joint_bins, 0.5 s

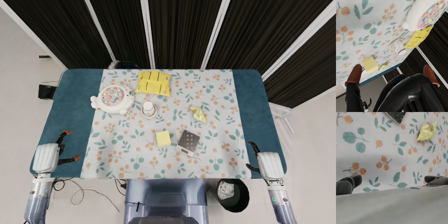R joints 2 -67 2 -96 -90 87 -15, 302 -383 163, 45 38 -81, 86 4 50, 96, tips -14 67 143, -21 152 143, -27 74 91, -40 77 73, -56 76 66. L joints -2 -65 -6 -99 83 87 7, 331 402 195, 56 -59 -59, 82 26 52, 101, tips 27 55 146, 39 153 153, 35 73 86, 44 77 67, 58 79 57. Camera 218 -13 847, 39 0 -92, 1 -100 0

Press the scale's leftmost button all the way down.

139 135 124 104 132 110 112 255 128 128 128 128 128 128 128 128 128 128 128 128 128 128 128 108 131 123 108 108 109 159 208 128 134 126 130 120 129 128 128 128 128 128 128 128 128 128
